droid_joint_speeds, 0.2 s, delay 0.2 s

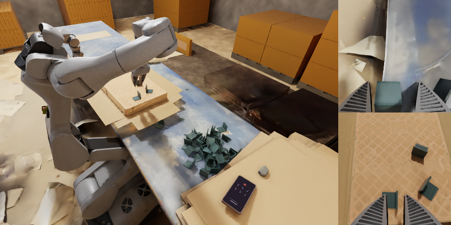R joints 44 -26 -104 -113 97 -54 13, 374 130 230, -1 41 -91, 100 1 0, 29. L joints 119 88 -20 -35 -166 44 46, 185 846 22, 6 23 -97, 99 8 8, 79. Camera -17 -832 839, 42 65 -63, 84 -54 0

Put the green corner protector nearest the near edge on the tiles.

[0.00, 0.00, 0.00, 0.01, -0.01, 0.00, 0.01, 0.75, -0.13, -0.10, -0.12, -0.01, 0.19, 0.04, 0.06, 0.71]
